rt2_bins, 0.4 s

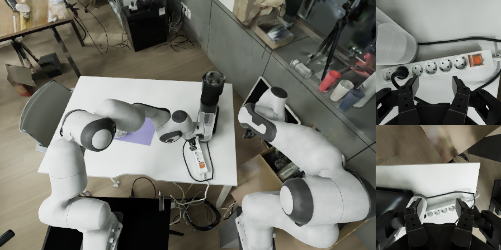R 396 -348 316, 6 18 -98, -99 14 -3, 55. L 420 -92 153, 9 -23 -97, -100 -3 -9, 55. Camera -184 -35 1302, 53 -2 -84, -3 -100 0

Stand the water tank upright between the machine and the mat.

0 175 163 78 159 124 117 90 182 149 152 91 140 95 91
